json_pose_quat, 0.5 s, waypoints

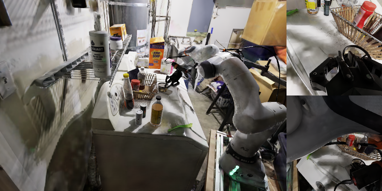R 517 -408 54, 34 77 -54, 94 -31 15, 24. Camera 267 662 621, 33 -78 -53, -90 -42 6
{"arm": {"position": [0.517, -0.408, 0.054], "rotation": [0.227, -0.688, -0.543, -0.425], "gripper": 0.024}}

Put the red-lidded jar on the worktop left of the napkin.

{"arm": {"position": [0.545, -0.385, 0.150], "rotation": [0.215, -0.744, -0.521, -0.360]}}
